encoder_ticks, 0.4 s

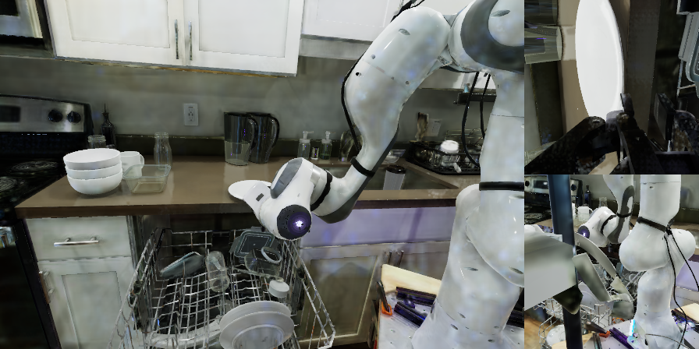R joints 3 5 1 -146 -108 124 61, 535 -123 21, 56 -75 -37, -22 29 -93, 22. Camera 224 551 390, 40 -86 -33, -90 -44 6
2081,2105,2064,388,817,3464,2738,22

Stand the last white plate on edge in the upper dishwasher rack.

2081,2109,2061,391,808,3448,2746,22
